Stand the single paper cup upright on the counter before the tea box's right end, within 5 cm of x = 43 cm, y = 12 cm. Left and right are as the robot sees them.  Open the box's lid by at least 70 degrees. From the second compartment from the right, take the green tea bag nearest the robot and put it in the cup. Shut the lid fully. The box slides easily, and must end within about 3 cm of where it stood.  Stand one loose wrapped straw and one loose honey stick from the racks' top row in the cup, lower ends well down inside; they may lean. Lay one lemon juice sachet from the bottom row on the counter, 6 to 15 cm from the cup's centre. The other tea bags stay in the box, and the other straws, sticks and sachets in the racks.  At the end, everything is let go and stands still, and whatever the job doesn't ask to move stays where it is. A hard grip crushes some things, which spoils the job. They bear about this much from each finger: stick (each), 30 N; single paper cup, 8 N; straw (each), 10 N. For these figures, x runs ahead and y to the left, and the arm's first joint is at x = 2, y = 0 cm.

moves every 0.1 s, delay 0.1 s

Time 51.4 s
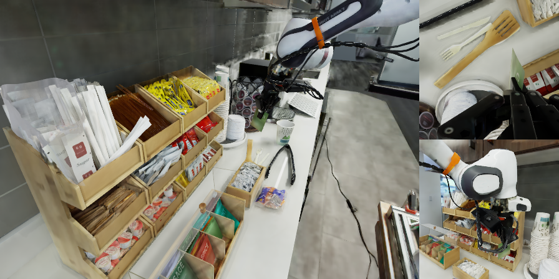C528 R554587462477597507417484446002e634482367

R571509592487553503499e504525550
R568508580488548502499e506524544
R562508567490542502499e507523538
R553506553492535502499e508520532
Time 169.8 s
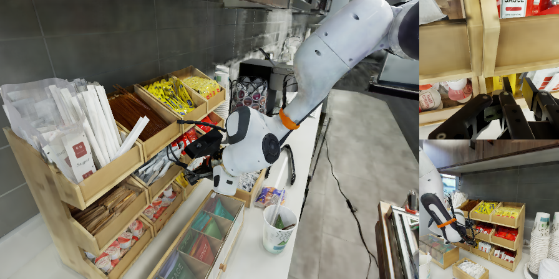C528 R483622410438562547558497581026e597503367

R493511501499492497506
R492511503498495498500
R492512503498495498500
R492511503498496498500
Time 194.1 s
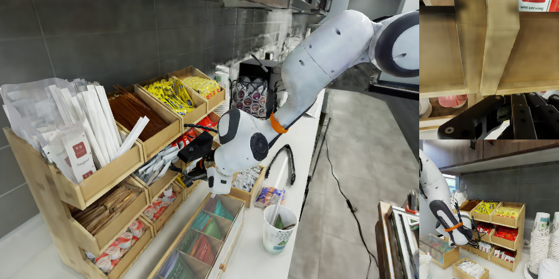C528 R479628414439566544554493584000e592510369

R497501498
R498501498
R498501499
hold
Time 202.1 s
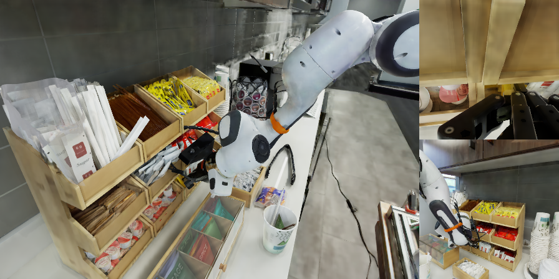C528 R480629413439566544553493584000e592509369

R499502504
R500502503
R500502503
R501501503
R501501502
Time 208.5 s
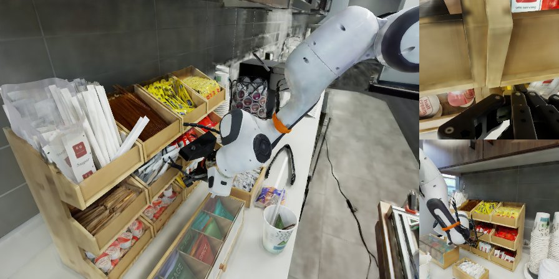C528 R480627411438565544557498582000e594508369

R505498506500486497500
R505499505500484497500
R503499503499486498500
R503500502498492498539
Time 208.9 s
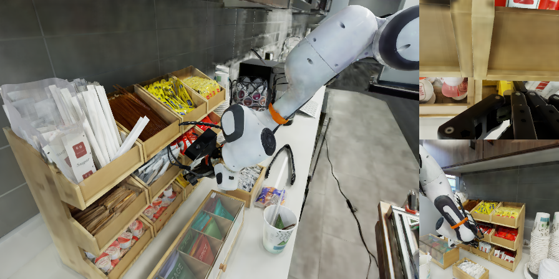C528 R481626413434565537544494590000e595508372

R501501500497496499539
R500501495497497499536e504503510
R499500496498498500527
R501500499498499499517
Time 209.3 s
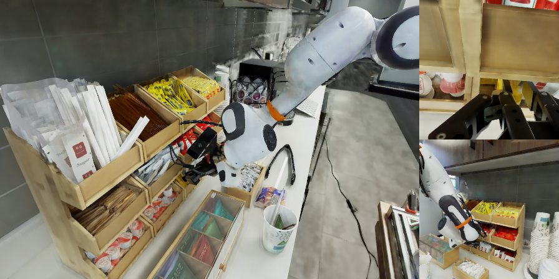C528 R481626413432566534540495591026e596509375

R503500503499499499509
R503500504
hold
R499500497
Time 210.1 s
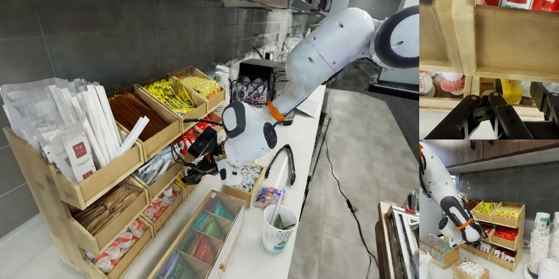C528 R482626414432566532539496592040e598509377

hold
hold
hold
hold
R498503502
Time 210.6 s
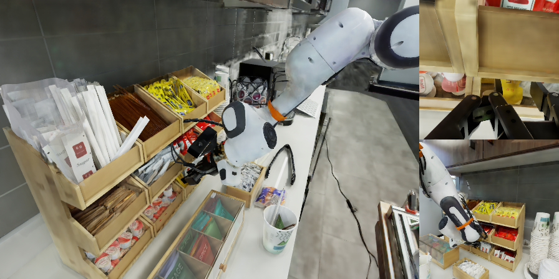C528 R481626413432566532539496592040e597509377

R496505503
R496505503
R494506504
R493506505
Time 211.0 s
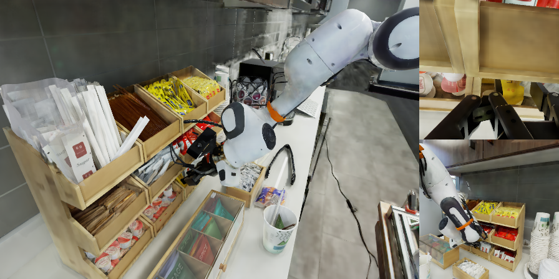C528 R481627413432567532539496592040e597510377

R493505505e499509509
R492506505e499510510
R492507505
R493506506
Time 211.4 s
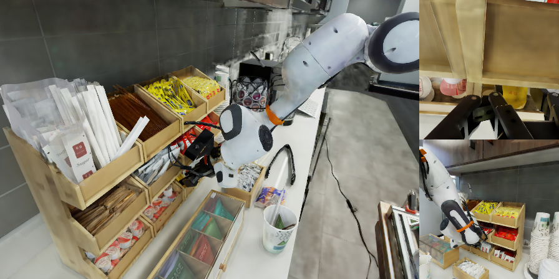C528 R479628414433567532539495592040e596512378

R495504506
R497501505
R498499505
R498498504
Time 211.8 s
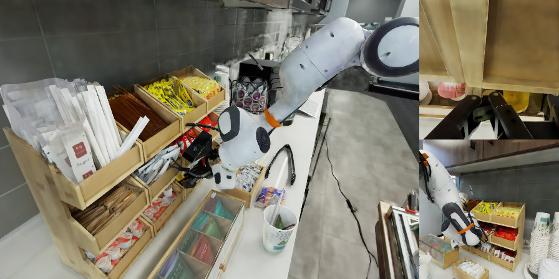C528 R478630414433567532539495592040e595514379

R499498504
R499499503
R500500503
hold
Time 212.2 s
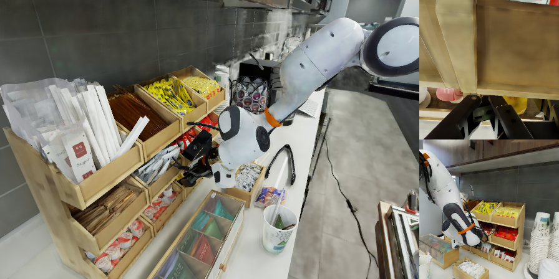C528 R478629415433567532539495592040e595514380

hold
hold
hold
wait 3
R500500500501500500485
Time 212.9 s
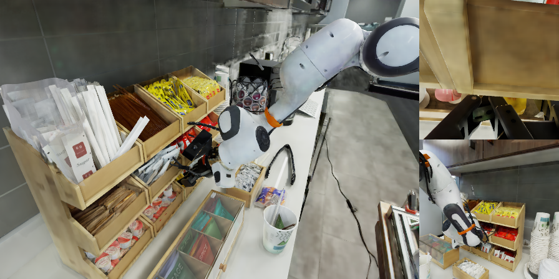C528 R478630415433567532539496592040e596514380

R500500500501500500485
R500500500501500500487
R500500500500500500494
R500500500500500500494
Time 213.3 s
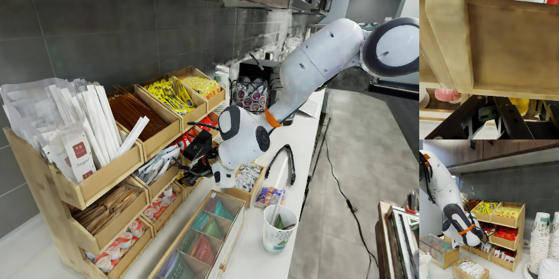C528 R478630415433567532539495592030e596514380

R500500500500500500494
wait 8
R500497499500501501490
R501495499500502503490
R502491499500502505490
R503488497499503508490
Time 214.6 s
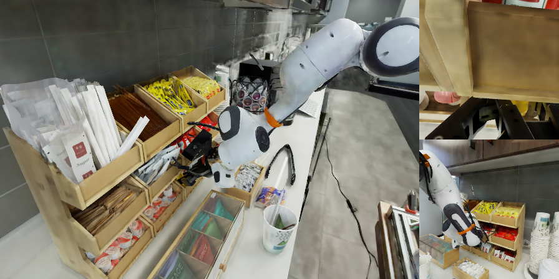C528 R477629416432566533539495592029e596514380

R506485498499504509490
R509482499499504510490
R511479499501503510490e528485517
R512477497502502510490e529483517
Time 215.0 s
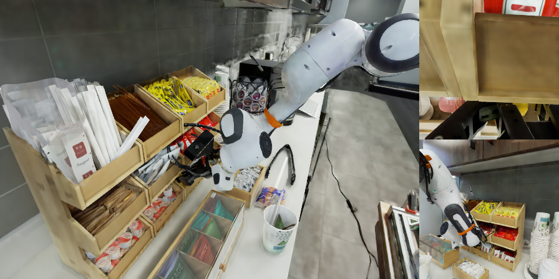C528 R476627415427559534542499591029e598514383

R513481498502502507490
R514486498501501504490
R512489497
R509490496
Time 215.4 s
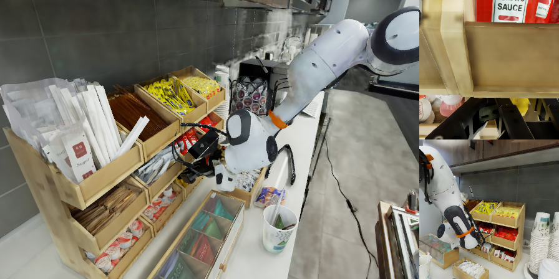C528 R477624416424554536543500590029e603513387

R508490496
R508490497
R508491498
R507494499
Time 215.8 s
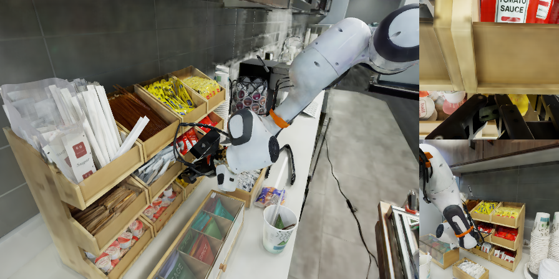C528 R478623415424553536543500590029e604511387

R504497500
hold
hold
R498502500
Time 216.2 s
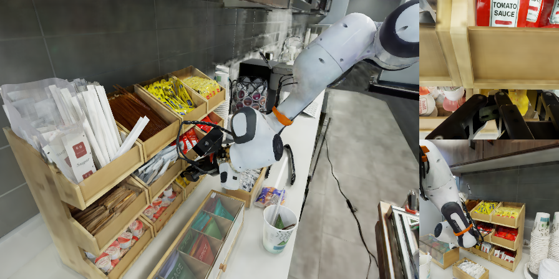C528 R479621415424553537543500590029e605509386

R498501500
R498501500
R498501500
R498501500
R498501500
R498501501
R498502501
R498502501
R498502501
R498502501
R498501501
R498502501
R498502500
R499502500
hold
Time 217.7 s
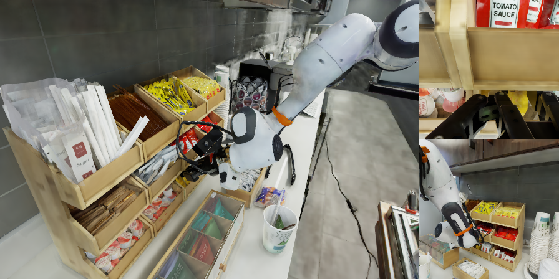C528 R479621415424553537544501590029e605509386

hold
hold
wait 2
R501496498501499502490
R502493498502499504490
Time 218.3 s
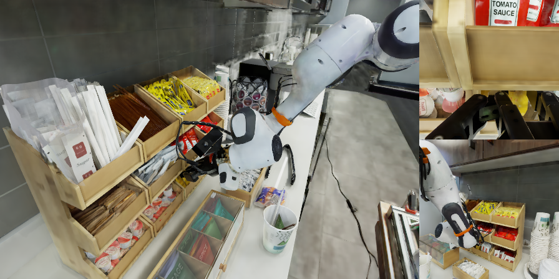C528 R479622415423553537543501590029e605510387

R504490498503500506490
R508489497503501507490
R513489496503502507490e536509537
R516490497503501506490
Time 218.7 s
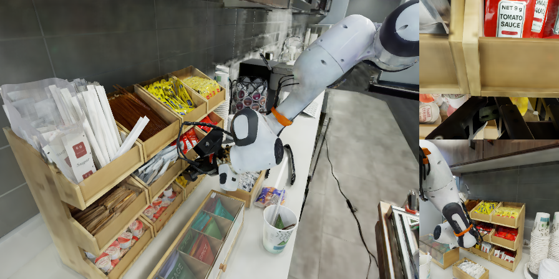C528 R477619414420547537542501591029e608510389

R517495501503501503490
R514498502
R510500500
R505501496
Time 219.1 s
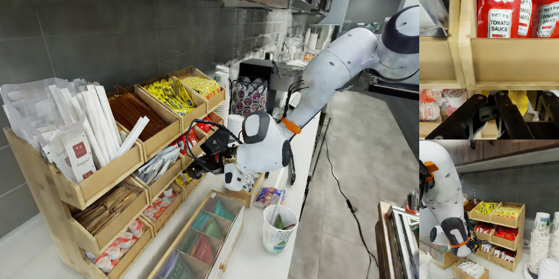C528 R481616414419544539544502590029e618515401

R503500494
R503500494e501497499
R504500496e501495498
R505500497
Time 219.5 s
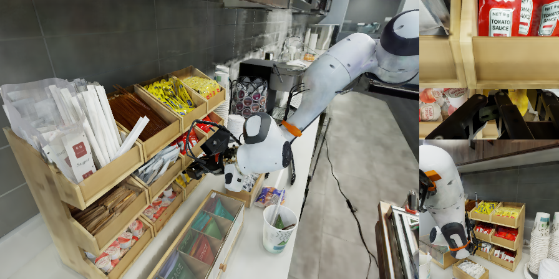C528 R481616414418543538544502590029e620518403

R505500497
R505499498
R504499500
R503499501e500495497
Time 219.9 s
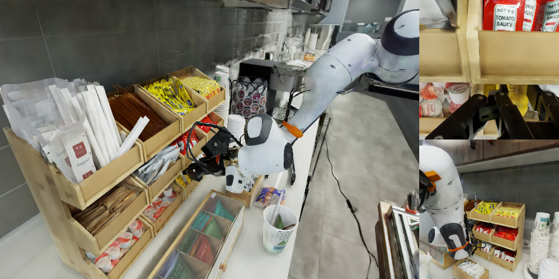C528 R482617413418543539543500590029e620517403

R501499501e498495496
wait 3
R501498499
R503496499
R504496498499500499490
R506495497
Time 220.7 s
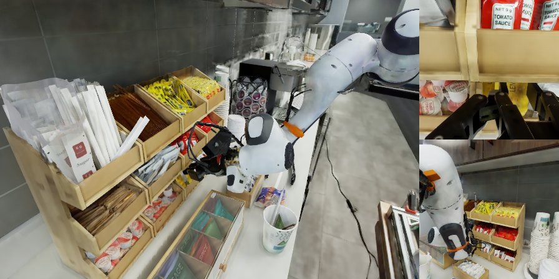C528 R482616413419543539543500590029e621517403

R508496496498500497490
R510497495497501496490
R513499494496501495490e509493500
R514501493496500495490e511494501
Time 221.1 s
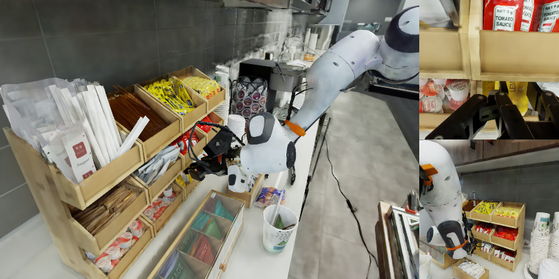C528 R483615412419544539543499590029e622515403

R518502491496500495490
R522503490495500495490
R526496487495500493490
R528488485495500493490
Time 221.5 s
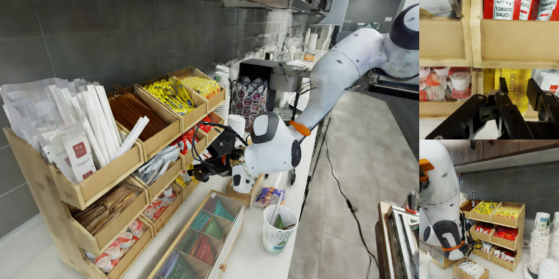C528 R487616410421547539544500590029e624513402

R529466484494500490490e520454472
R530447484493500487490e520438453
R532454488491505486490
R533467491490510486490
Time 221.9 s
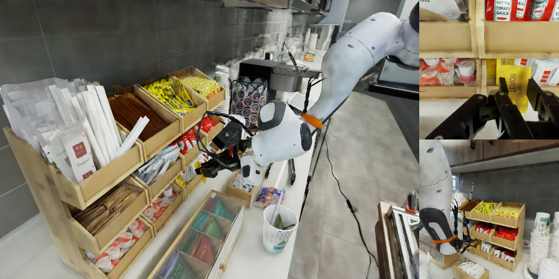C528 R494609406426557535544502590029e629504397

R534482492490515486490
R534493491488517486490
R531496492488518487490
R529496492487517488490
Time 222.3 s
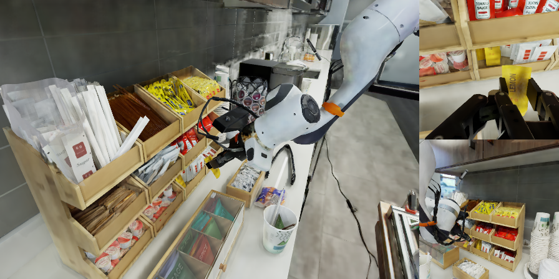C528 R504605404442572538559504581029e630491384

R527495492487517488490
R526494492487517489490
R526494492487517489490
R527495492488517489490
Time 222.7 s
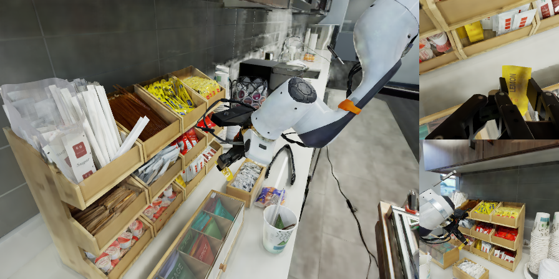C528 R513605402460584537574506567029e631486375

R528497491487517489490
R528499491486517489490
R528501489484516490490
R527502488483515491490e509496496
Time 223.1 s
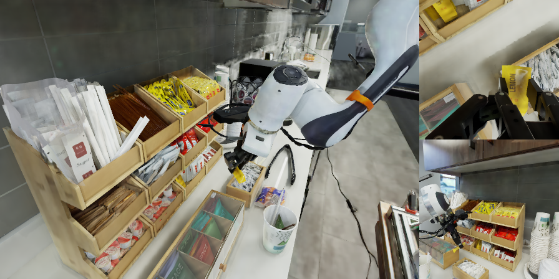C528 R523606399479592532586503551029e633483370

R526504486481515492490e510498502
R526505485481514493490
R526507482480513494490
R525509479478513495490
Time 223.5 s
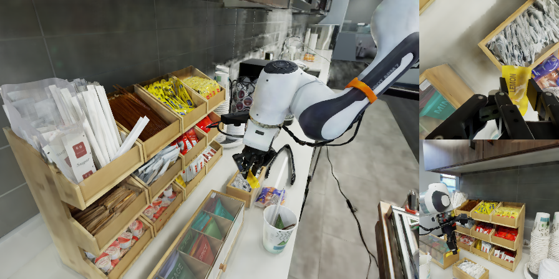C528 R534610396494598518594500534029e636482369

R524514476476512496490
R522518473475512498490
R510512478480508500490
R502519481483506502490
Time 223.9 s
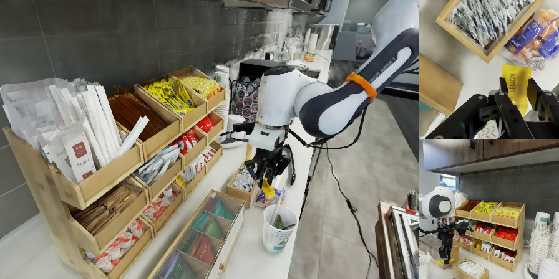C528 R546616391504600501598496520029e639483373

R496525482486504503490
R492523485488503503490
R487527486491502504490
R481528489494501506490
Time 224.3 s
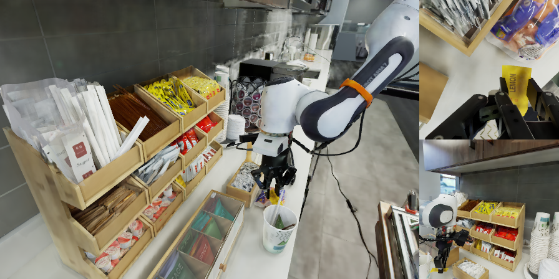C528 R552623387507599491598495517029e639486380

R479529491496501506490
R479521492496501506490
R480518493497501505490
R479516495497501505490
